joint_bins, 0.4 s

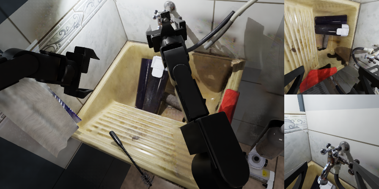R joints -85 4 58 -51 -63 -5 20, 728 64 558, 81 58 1, 58 -81 1, 81. L joints -16 -171 8 95 -91 34 10, 471 201 545, 57 -2 -82, 82 2 57, 99. Camera 211 -217 986, 44 41 -80, 43 -88 -21

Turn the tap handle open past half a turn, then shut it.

125 127 127 147 124 154 123 209 128 128 128 128 128 128 128 252
